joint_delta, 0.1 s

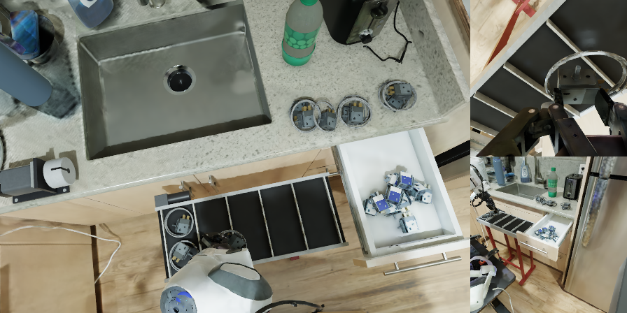R joints 33 16 -3 -139 -49 154 111, 448 232 -29, 27 -22 -94, 60 80 -2, 40. Camera 444 181 850, 26 5 -97, -4 -100 -6

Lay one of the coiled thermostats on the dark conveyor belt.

R572585489566441482665461
